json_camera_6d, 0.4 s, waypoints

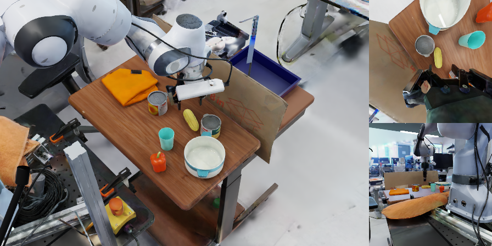R 15 -59 1433, 1 60 80, -96 22 -16, 65. Camera 1175, 0 -62 -78
{"arm": {"position": [0.015, -0.059, 1.433], "rotation": [0.276, 0.766, -0.581, -0.961, 0.224, -0.162], "gripper": 0.065}}

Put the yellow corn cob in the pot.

{"arm": {"position": [0.018, -0.048, 1.447], "rotation": [0.393, 0.720, -0.572, -0.920, 0.308, -0.244], "gripper": 0.066}}
